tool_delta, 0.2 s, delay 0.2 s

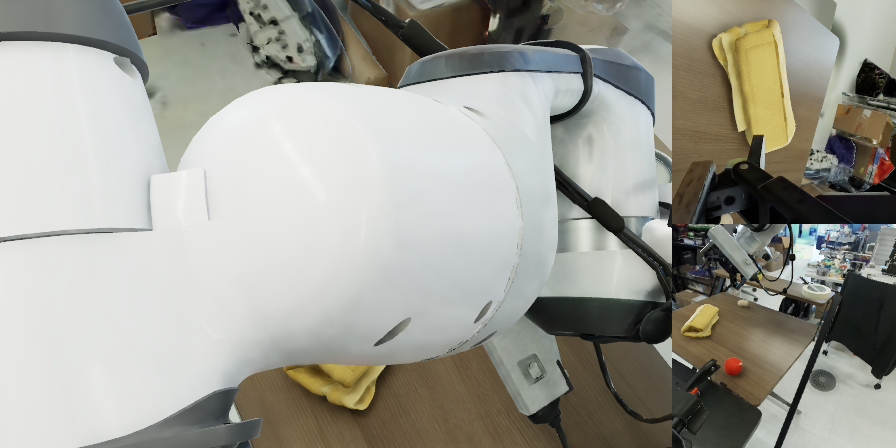R 93 695 585, -52 69 50, -49 -72 49, 90. Camera 894, 0 73 68, 100 0 0

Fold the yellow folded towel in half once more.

R498500500500500500500
